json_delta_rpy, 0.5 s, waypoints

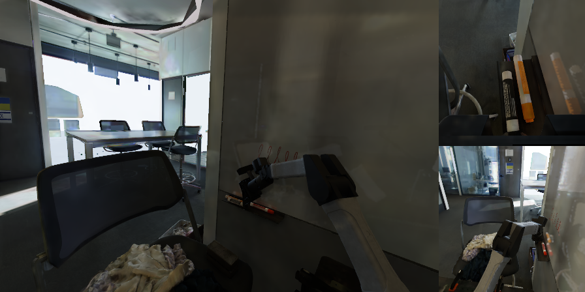R 512 -292 140, 72 -13 -68, -13 -99 6, 15. Camera 119 418 537, 62 -77 -15, -77 -63 5

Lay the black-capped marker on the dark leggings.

{"arm": {"position": {"x": -1.3, "y": 8.0, "z": 31.6}, "rotation": {"roll": -1.3, "pitch": -2.0, "yaw": 0.2}, "grip": 0.00}}
